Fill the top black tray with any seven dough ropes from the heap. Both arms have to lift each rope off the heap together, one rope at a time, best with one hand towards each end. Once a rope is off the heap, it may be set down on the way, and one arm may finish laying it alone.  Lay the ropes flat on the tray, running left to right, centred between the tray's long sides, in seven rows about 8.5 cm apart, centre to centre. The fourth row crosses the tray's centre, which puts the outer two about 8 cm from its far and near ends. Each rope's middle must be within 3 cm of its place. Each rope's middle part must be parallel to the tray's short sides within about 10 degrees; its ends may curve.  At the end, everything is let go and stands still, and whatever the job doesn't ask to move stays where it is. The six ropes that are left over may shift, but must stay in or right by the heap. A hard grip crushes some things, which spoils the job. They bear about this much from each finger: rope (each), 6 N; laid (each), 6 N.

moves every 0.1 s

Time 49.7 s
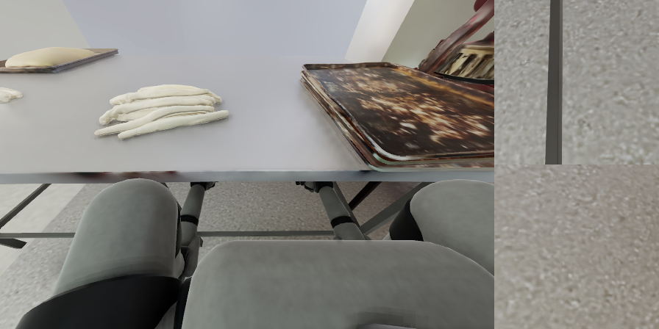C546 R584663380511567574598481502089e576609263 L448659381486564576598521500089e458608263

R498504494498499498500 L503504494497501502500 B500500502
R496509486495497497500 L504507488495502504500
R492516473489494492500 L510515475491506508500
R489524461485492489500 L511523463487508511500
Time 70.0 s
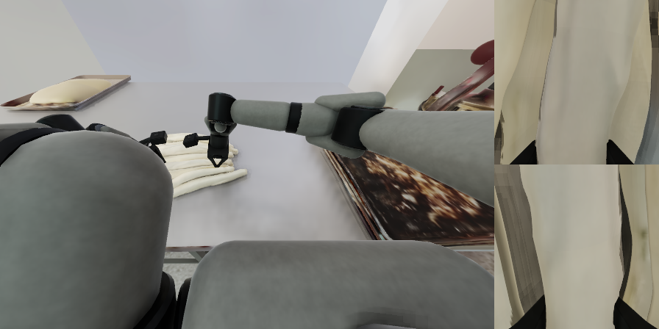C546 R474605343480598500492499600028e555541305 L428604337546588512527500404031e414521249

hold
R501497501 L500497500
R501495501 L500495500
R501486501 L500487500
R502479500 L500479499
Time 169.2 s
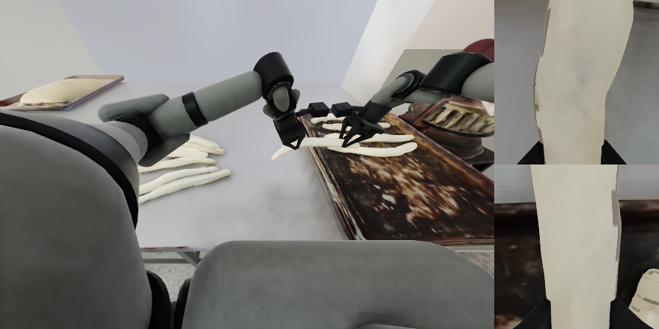C546 R585581344472596502501499600025e618518255 L546582343546588515516508402025e454544301

R575501488499500499500 L575500484
R574502488 L575500483499500499500
R574502488 L575500482e569503507
R574503487 L575501482e567492500
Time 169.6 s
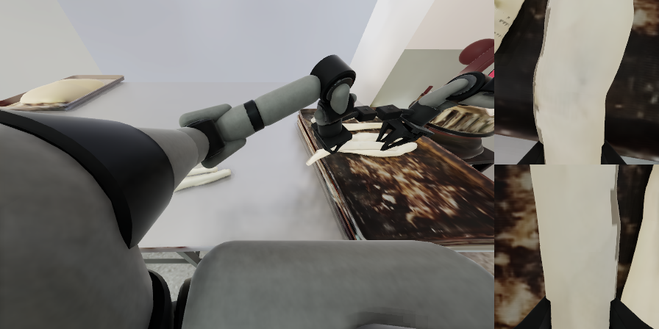C546 R614581339472596501500499600025e619516250 L575583338546587514518506402025e481549305

R570505487500500500500 L572501483500501499500
R568508488 L569503483
R560514489 L560509485
R551519490 L552514487e546480483
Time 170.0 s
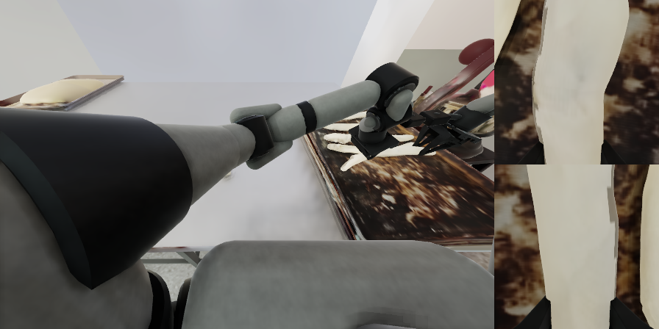C546 R640583335472596502501498600025e620520252 L601585333548587514517506402025e504545302

R535524493 L537518490500500501500e534483485
R525526494 L526518493
R514522496 L516517495
R507519497 L508516498
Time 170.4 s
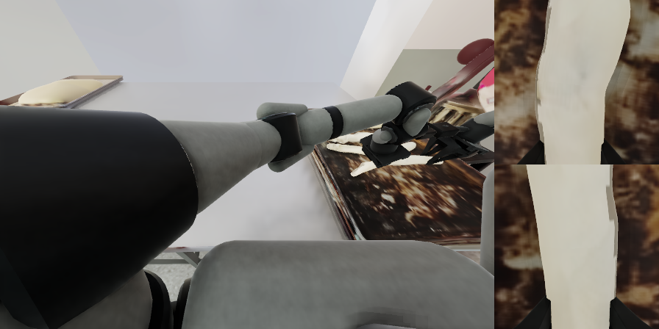C546 R649591333472596501501499600025e621525256 L610592331547587515518508402025e513542297

R502513499 L503511499
R500509500 L501508499
R499505500500498500515 L501505499500500500518
R499503501500498500515 L500503499500500500518
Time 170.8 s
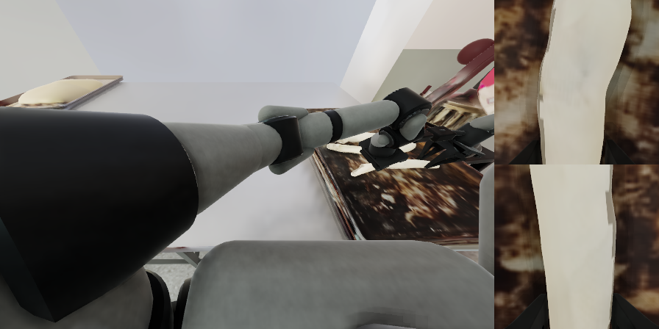C546 R650593333472596501500499600035e621527257 L611594331547587515518507402036e514543297

R500502501500499500509 L500502499500500500511e500496500
R501504499 L500502499e500495500
R500504498 L499502501
R500503498 L499501501
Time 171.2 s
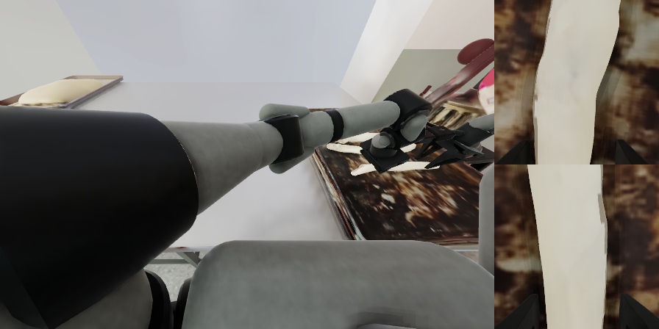C546 R650593334472596501500499600039e621527257 L611594330547587514517506402042e514542297

hold
hold
hold
hold
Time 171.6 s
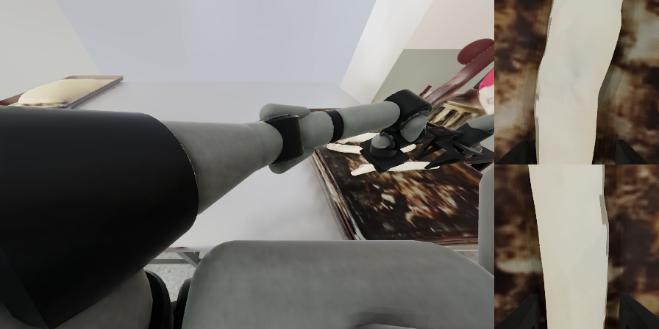C546 R650593333472596501500499600039e621527258 L611595330547587515517507402042e514542297

hold
hold
hold
R500493500 L500493500
R500487499 L500487499
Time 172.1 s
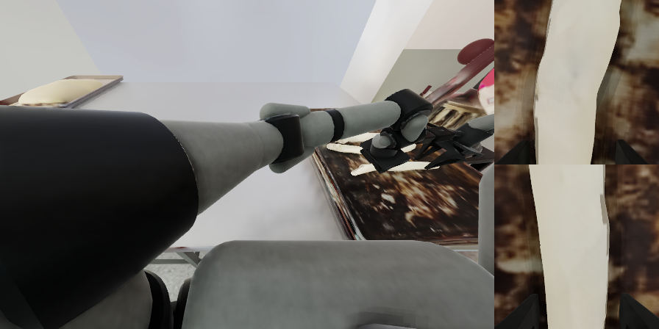C546 R650593333472596500499499600039e621527257 L611594330547587515518507402042e513541297

R495476499 L494477499
R490467500 L489470498
R477464503 L473470501500500502500
R466468503500502501500 L459475503500501503500e466490514
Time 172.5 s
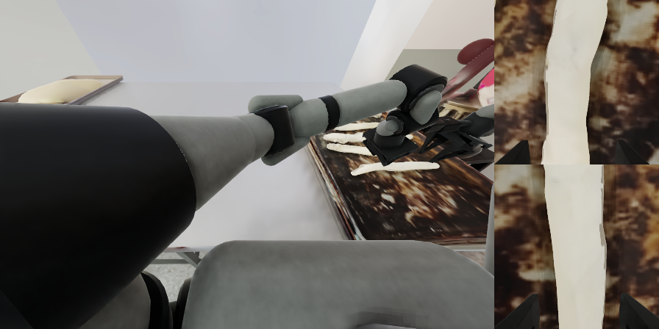C546 R645585333473596499499500600039e621522254 L607584329547587514517507402042e510540299

R450480505 L442486507500500504500e450495517
R441487507 L429493512500499505500
R436492507502501501500 L424499511499499505500
R437491508502502502500 L424500511499499504500
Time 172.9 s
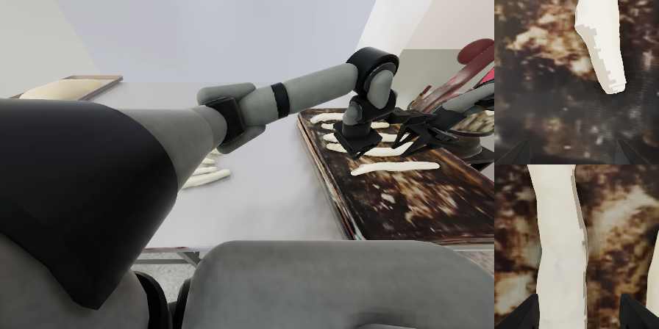C546 R619582335471596500501501600039e619515248 L579580331541590513515508401042e485538305

R437492507 L425501508499499504500e432484498
R436493507501502501500 L425501506499499504500e432474490
R434494507 L424498508501499504500
R432495507 L426498507500499503500
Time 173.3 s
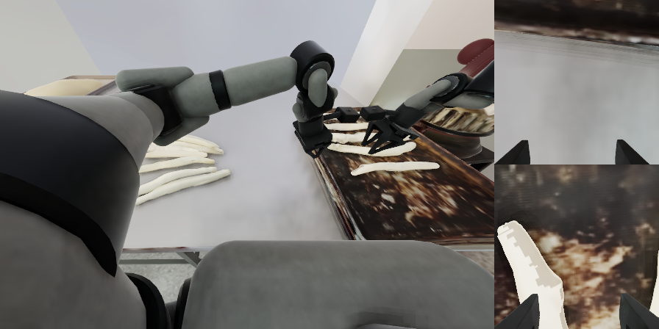C546 R595581338471596501504500600039e618514248 L550580333538592512514507401042e459531301

R431495507500500502500 L426500507499499503500
R431496507 L426500507499499503500e444469461
R431496506500501501500 L427498506500498502500e449471456
R430497505 L427497506501498502500
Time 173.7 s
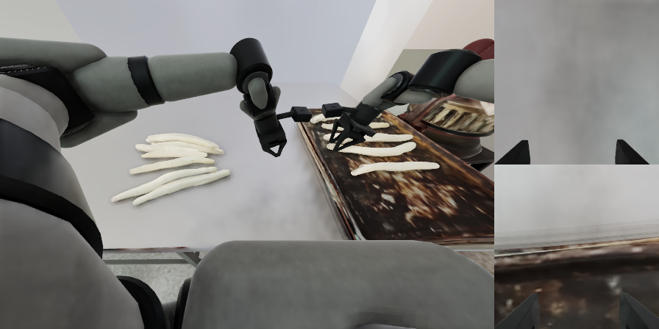C546 R569581341470595502507500600039e616518258 L522580335535593511515506401042e438522286

R430496505e492518539 L428498505500498502500
R430497505500500501500e488521544 L428500504
R431499505 L430499504500497500500
R432502503500500500500 L430500503499497500500
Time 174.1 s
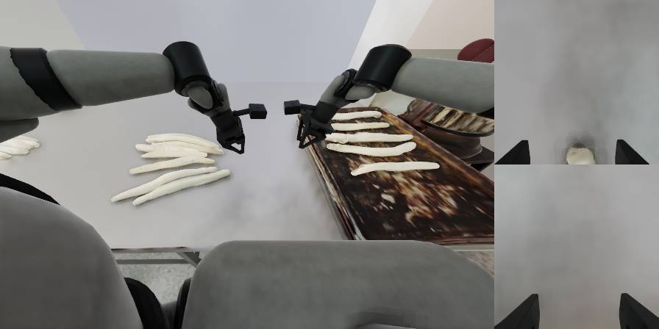C546 R543581343469595502508501600039e610525275 L494580337535593512517507402042e425516267

R431500504 L431502502499497500500
R432498506501500499500 L431503502499497499500
R433499506 L429505503498496499500
R432500504500500499500 L430505502498496498500
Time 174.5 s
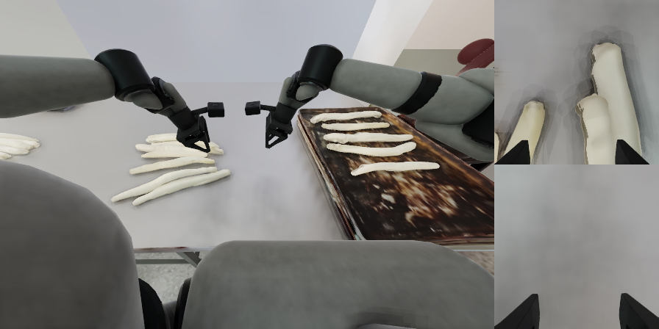C546 R520582345470595502509501600039e597530291 L471580339536592513519506402042e420513253

R432499504500501499500 L433505502498496498500
R431499504500500498500 L433504502498496498500
R431499503501500498500 L434503503499496497500
R432499503 L435504502499496497500
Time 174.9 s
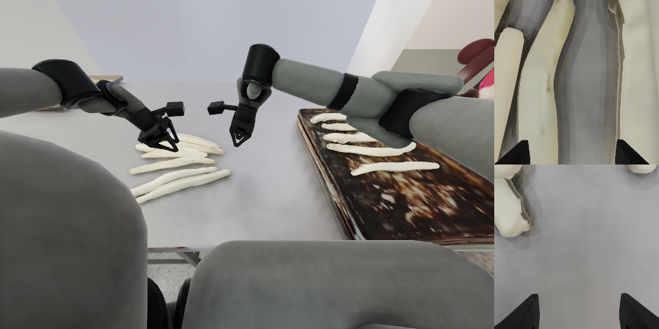C546 R494583349472596503512501599039e573534303 L445582340540591514524504403042e418513246

R432499502500500498500 L435505501498496497500
R433500502e428486500 L437505501497497496500
R439498500500500498500 L445505501498497496500
R444497498 L454505500498497496500
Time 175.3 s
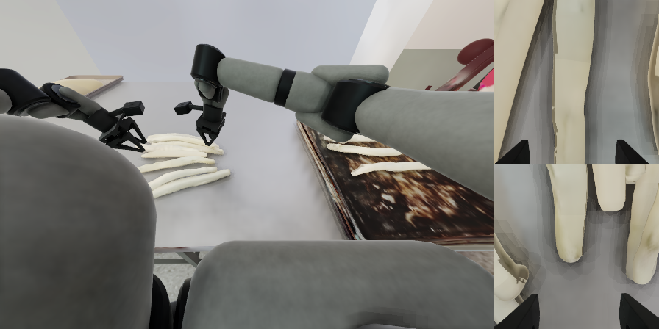C546 R467585352475597503515501599039e545531304 L415583341543589516531502405042e417515248

R461497498 L472504501498499497500
R473497497500499499500 L484504502
R487496499 L495503500
R495496499 L501502500
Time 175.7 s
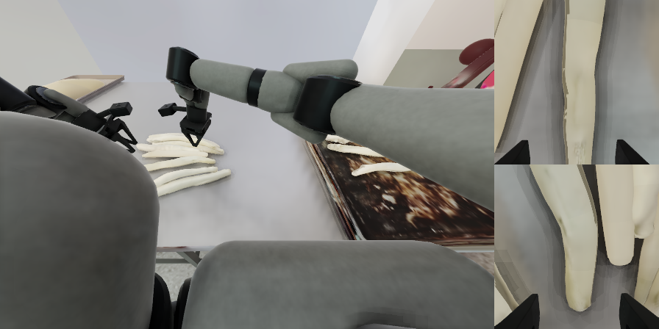C546 R458585351477597503514500599039e533529301 L408584342544588516532501405042e416518250

R498496499 L503500500
R500496500 L503500500
R500496500 L502500500
R499496499 L502500500
R499497499
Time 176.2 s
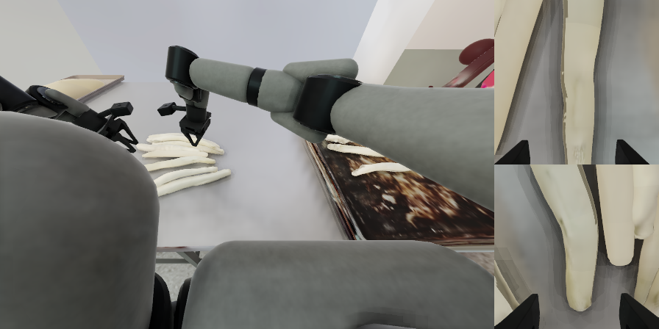C546 R457585351476597503514500599039e533529301 L409584342545588515531500405042e416518251

R500498500
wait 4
R500505499 L502505500
R500511499 L504511500
R500524500 L508524501
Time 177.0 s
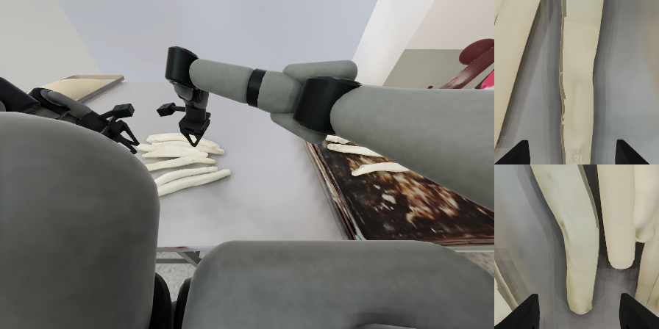C546 R457586351476597504514500599039e533530301 L409586342545588515532500405042e416519251

R501536500500501501500 L512535502500500499500
R501541500 L515540501
R500539498e501520502 L515538501
R500531499 L510529501
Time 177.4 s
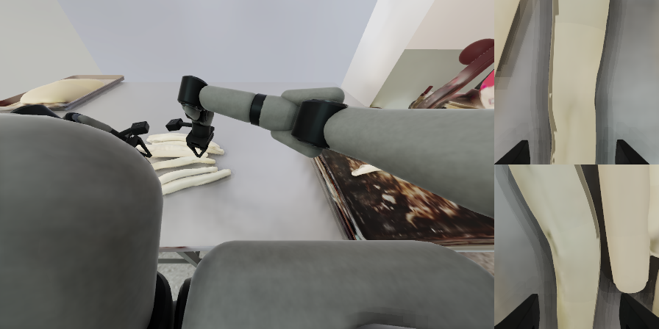C546 R458600352475597505514499599039e534538302 L414601342546588514532499405042e415523254

R499525498 L507522501
R499520498 L503516501
R500518499 L501514500
R501513500 L499511500
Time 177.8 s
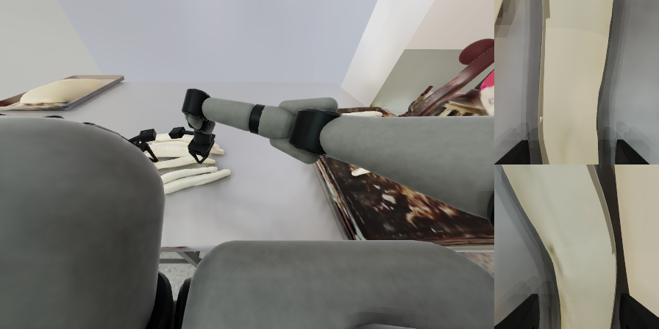C546 R457607351475597503514500599039e534542302 L416607343546588514531499405042e415526256

R501509500 L499508500
R501506500 L500503500
R501504501
R501503501
R501503501
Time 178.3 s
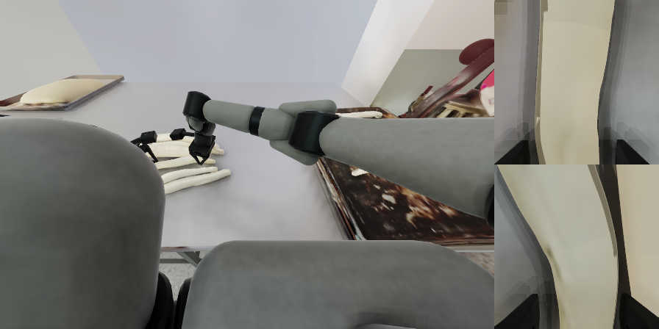C546 R457608351474597503514500599039e534543302 L416608343546588514531499405042e415526257

R501503500
R501502500
hold
hold
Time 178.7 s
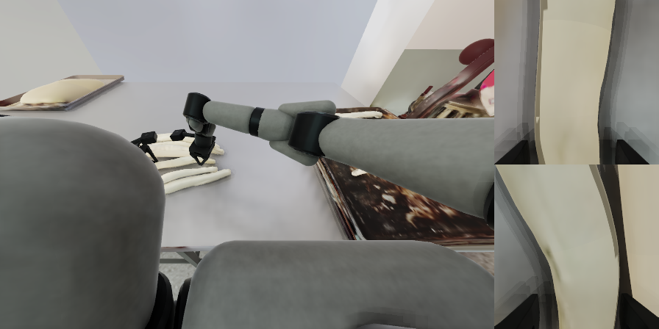C546 R457609351475597504514500599039e534543302 L416609343546588514531499405042e415526257

hold
R500500501500500500483 L499500500500500500481
R500500503500500500483 L500500501500500500481
R501500503500500500491 L500499501500500500490
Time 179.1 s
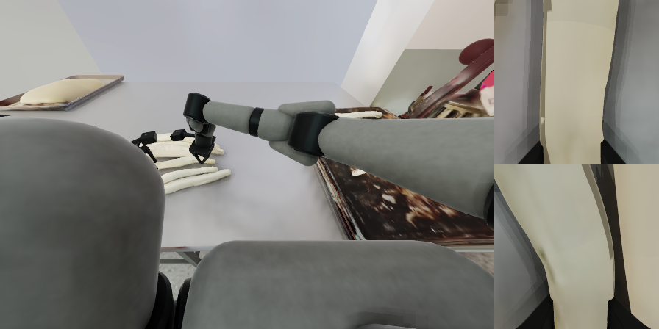C546 R457609352475597504514500599023e534543302 L416609343546588514531499405025e415526257

hold
R501497501 L499498500
R500495501 L499496500
R500488500 L499489500
R500481500 L500482500
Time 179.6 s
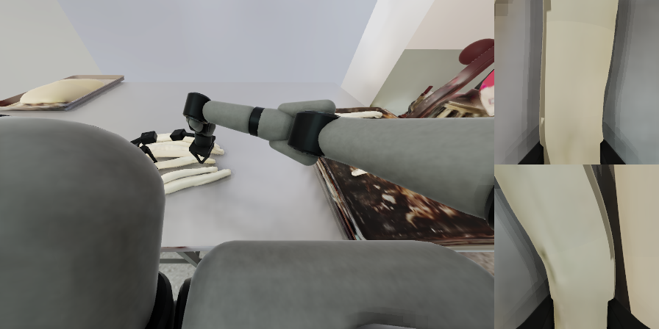C546 R457609352475597504514500599023e534543302 L415608343546588514531499405025e415526257

R501470499 L501472499
R502464498 L502464498
R503462497 L502461497
R504463496 L503462497
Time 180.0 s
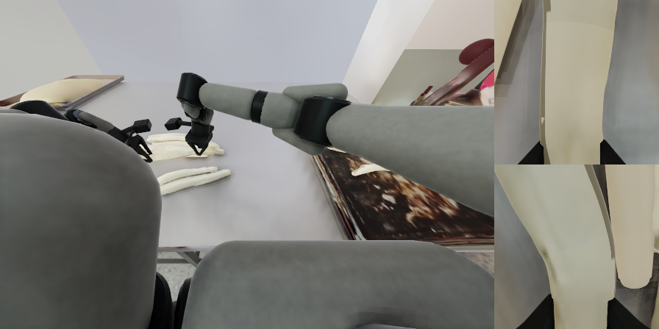C546 R458596351475597504513499599023e535536302 L416596342545588514531499405025e416521252

R504471497 L503471497
R503478499e502480497 L503479498
R502488499e500486497 L502489498
R502493502 L502494500
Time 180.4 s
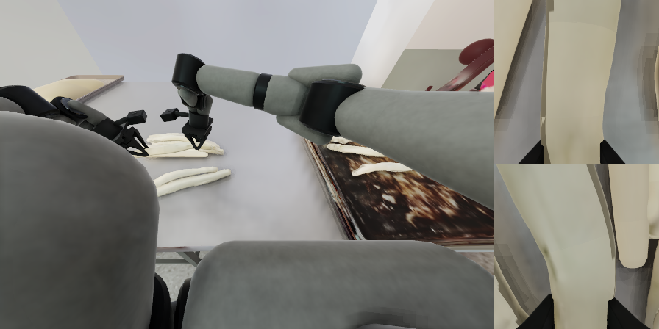C546 R458589349475597503513500599023e536530302 L416589341545588515531500405025e416518250

R501497501 L502497500
R501498501 L502497500
R502498502 L502497500
R502498502 L502498499
R501498501 L501498500
R500498500 L500498500
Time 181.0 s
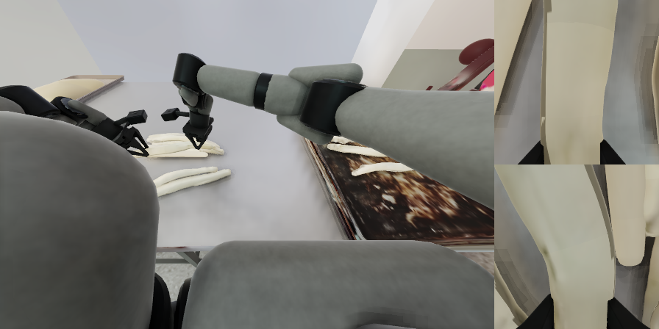C546 R459589350475597503514500599023e537530302 L417589341546588514531499405025e416517250

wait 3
R506497498 L506496499
R512495497 L512495498
R526492495500501499500 L526490497501501500500
R536490493 L535489496501502500500
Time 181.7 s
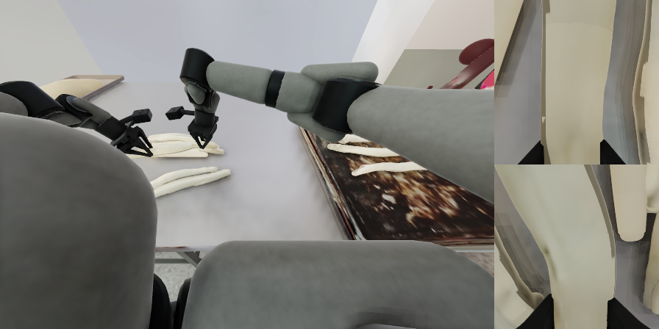C546 R463587349475597504513500599023e542530303 L422588339546588513531498405025e417516248

R551489491500503499500 L550487495501503500500
R561490489500504499500 L559486494501503500500
R567492488499504500500e566494494 L565488493502504500500
R570497487499504500500e567491487 L568491492502504499500
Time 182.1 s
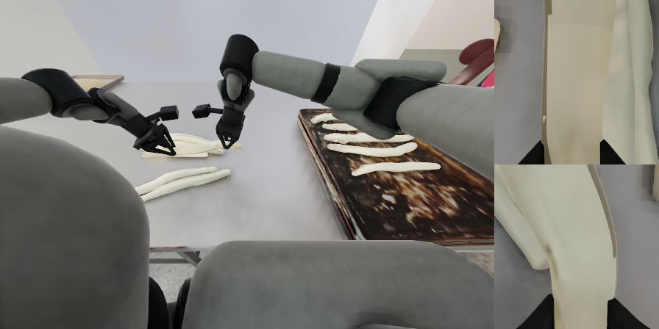C546 R485583343476597505517499599023e565530304 L444584336546588511528498404025e418512244

R572497488500505500500 L569494492501504499500
R572497488501505499500 L568496492501504500500
R573499488500505500500e561479462 L570497492502504500500
R574501488499505500500e557471453 L570498491501504500500
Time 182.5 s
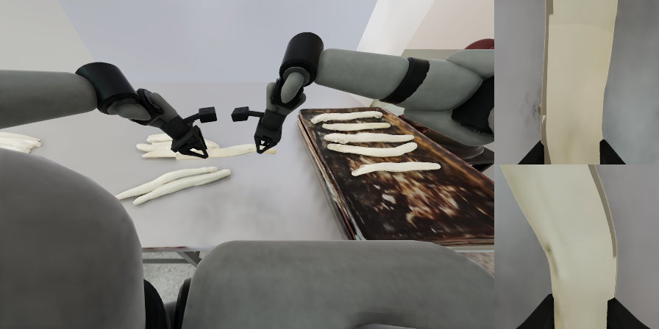C546 R513582337476597506521499598023e590525294 L470583332547588510524498403025e419512247

R575497488500505499500 L572497492501505499500
R574495487501505499500 L571498492501505500500
R574497487501505498500 L571499490501505500500
R575498487500505498500 L572497490502505499500e515516549
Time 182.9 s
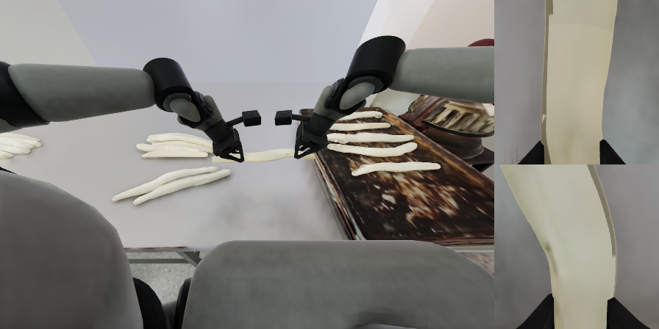C546 R544582330477597507526500597023e609515268 L502582328548588507519498402025e423516264

R575497487501505499500 L572497491502505499500e521518553
R575497486501505499500 L573499490501505499500
R574499485500504498500 L574501487500505499500
R573498485500504498500 L573500489501504499500
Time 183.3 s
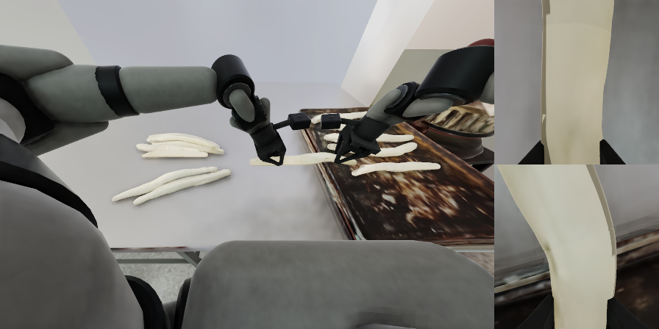C546 R573581325478597508530499595023e615509244 L530582323548587506514499401025e435523284

R573498484500504499500 L573499489501504499500
R574499484500505499500 L575498488501504499500
R574501483499505499500 L575499487500505499500
R573502482499504499500 L574499486500505499500e566515528
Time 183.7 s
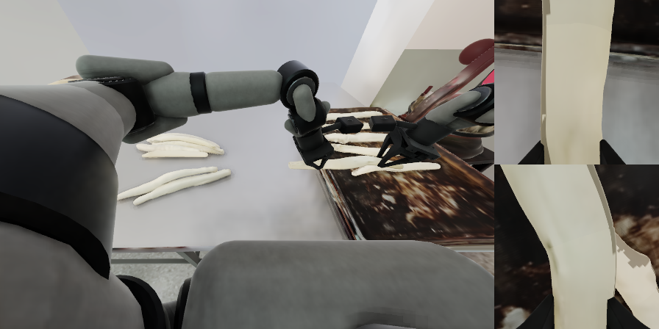C546 R601580320479597511534497594023e613507228 L558582320549587504510499400025e458528299

R573503482499504499500 L574498486501504499500e568512521
R574502481498504498500 L575498484500504499500
R570506481498504499500 L571502484500504499500
R566509483498503499500 L568505485501504499500
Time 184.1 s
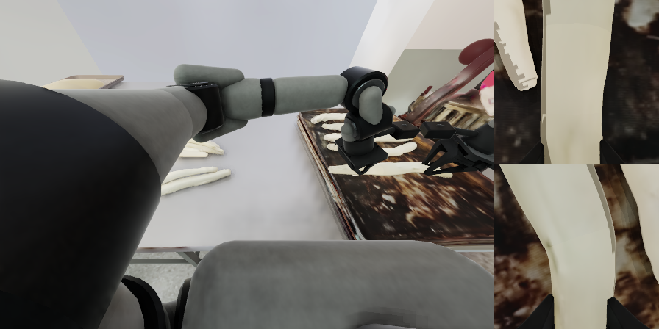C546 R628581313479597512538497593023e612506224 L585583315550587501506498400025e483531304

R558514485498503499500 L559510487501503499500
R550517487498502499500 L552513488
R535521492 L538518489
R525524495 L528520493
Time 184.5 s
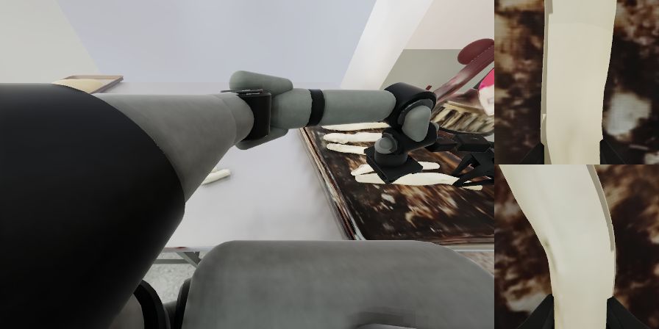C546 R646587309480597511541498591023e614507228 L603589312550587502504499400025e501533301

R514521498 L516518496
R507518498 L509514497
R503512499 L505508498
R502509498 L503506500
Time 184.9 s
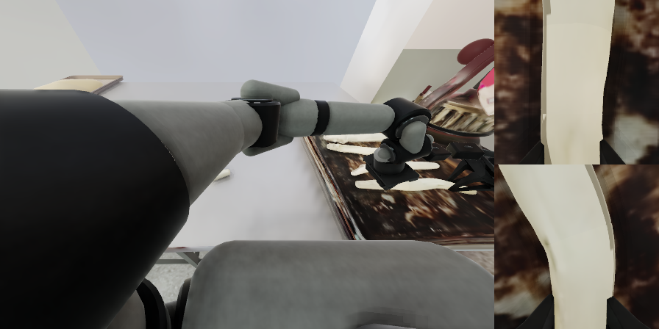C546 R649592309480597511540498592023e615509231 L606594312550587501504499400025e504535300

R503505498499500499515 L503502500501501499517
R502504498499500499515 L502500499501501500517
R501503498499500499509 L503499499500501499510
R501504498 L503499499
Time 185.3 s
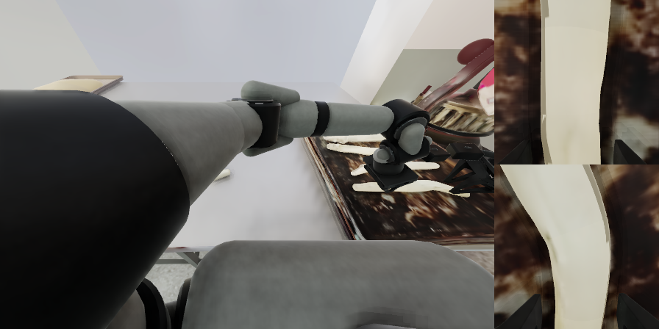C546 R649593309481597512541497591037e615509231 L606595311550587501503499400040e504535300

R501503498 L502499500
R500503498 L502499500
R499503498 L502499500
R499502499
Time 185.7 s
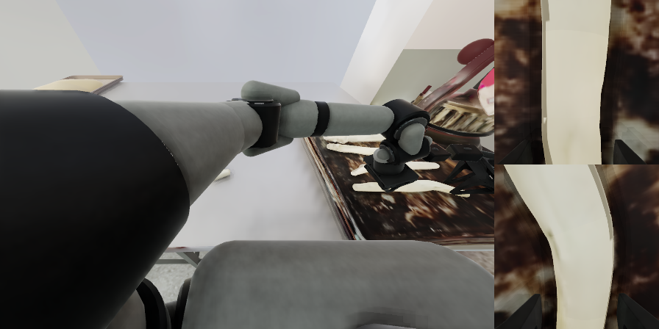C546 R649593308481598511540497591037e615509232 L606595312550586501503499400040e504535300

hold
hold
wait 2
R500493499 L500493499
R501487499 L500487499
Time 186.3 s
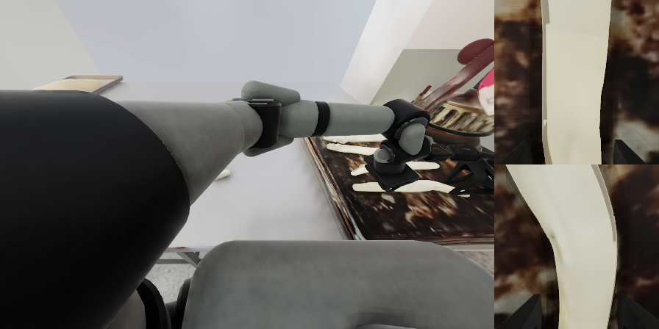C546 R649593308481598510540498592037e615509231 L606594312551586501503499400040e504535300

R496476501 L495476500
R492466503 L489469500
R480464508502498499500 L474471506500498501500
R471469510502497499500 L460476513501496502500
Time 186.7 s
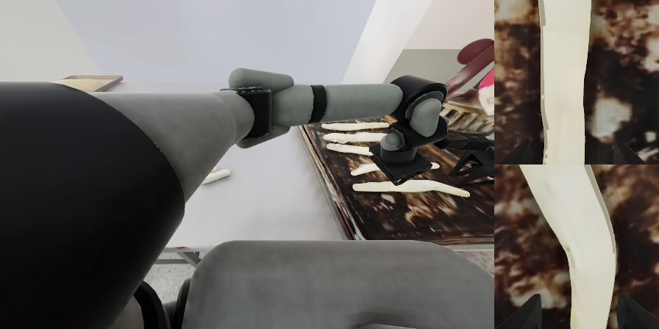C546 R643584309481598509539499592037e614507227 L601583310551586500503498400040e498532301

R456481514501494498500 L444485518501496501500
R448488517501494498500 L435492521501496501500
R443492518501494498500 L428498523500495502500
R444494518502494498500 L429498523500495501500
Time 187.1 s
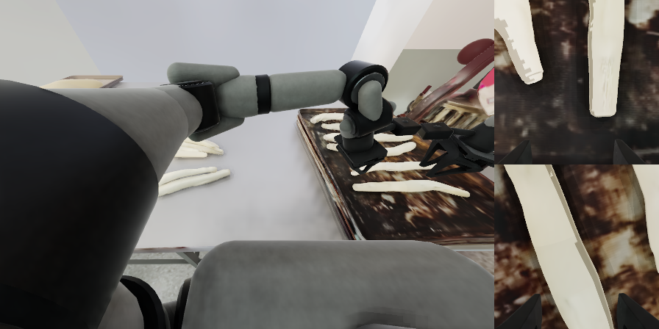C546 R626581314483598508533499594037e613506225 L580580316550587503506500400040e479531304

R441496519502493499500 L429499520500496501500
R441497519501494499500 L429500519500496501500
R441496519501494499500 L429500519500496501500
R439496520501493499500 L429500519500496501500
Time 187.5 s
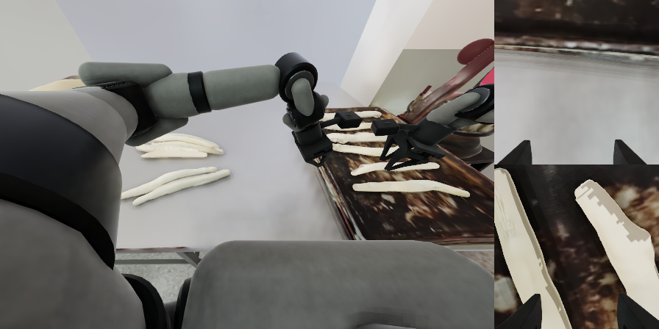C546 R599581321484598506525499597037e614507232 L550580324549587505510500401040e451529297

R438495520501494499500 L430500519500496501500
R437494521501494500500 L430499519500496501500
R435494519501494501500 L429499518500496501500
R436495519501494501500 L429498517500497501500e458488455
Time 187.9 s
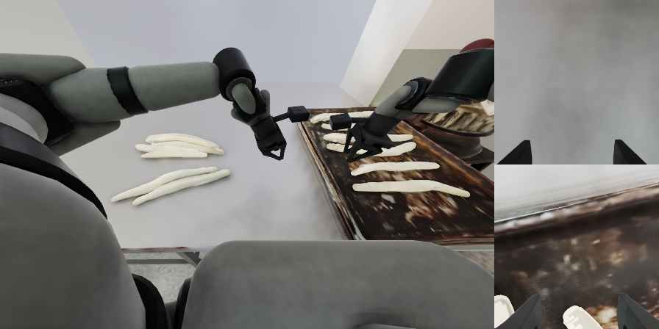C546 R576581329484599505518498598037e615510247 L523580331549587506513500401040e432524282

R434496518501494501500 L429499516e465488455
R434496518501494502500e491516554 L430500515500497501500
R434497518500495502500e486518555 L429501515499497501500
R434502515499495503500 L430501515
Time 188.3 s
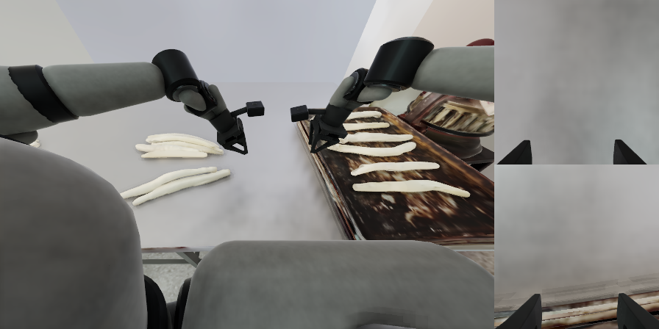C546 R550580336483598505511497599037e610516268 L497580336549587506514499401040e421520266

R434504515499496503500 L428503517
R435500518500497503500 L429502516
R433500517500496503500 L430502515
R432501516500496503500 L430502515
